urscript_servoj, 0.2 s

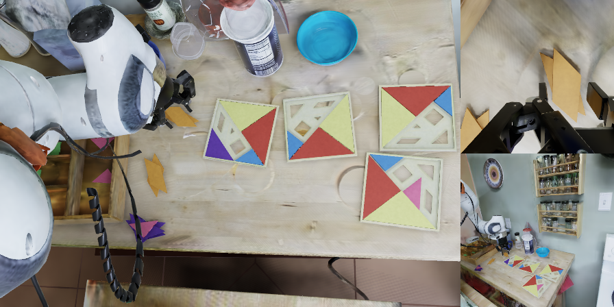R joints 41 18 -24 -137 15 154 141, 480 127 17, -1 -2 -100, 67 -74 1, 47. Camera 144 -205 856, 28 24 -93, 7 -97 -23
servoj([0.7229, 0.3179, -0.4272, -2.3931, 0.2663, 2.6806, 2.4644])
rq_move(118)

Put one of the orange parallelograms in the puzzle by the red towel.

servoj([0.7031, 0.3193, -0.4089, -2.3948, 0.2953, 2.6942, 2.4314])
rq_move(117)
